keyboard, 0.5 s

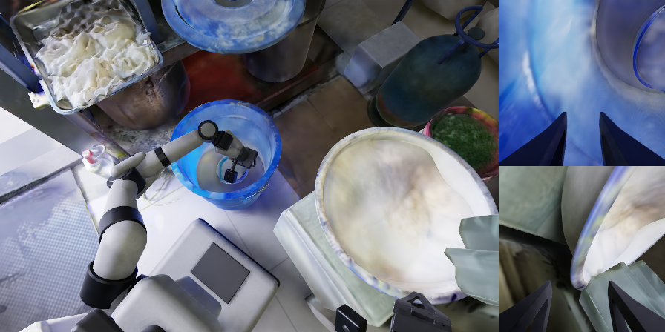R 278 475 -95, 53 73 44, 2 -52 85, 48. L 6 928 327, 38 92 -4, -81 35 47, 28. Camera 1324, 0 95 32, 100 0 0

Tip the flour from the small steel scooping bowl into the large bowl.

R> z2 L> a17 f55 w4 i1 q2 j3 x1
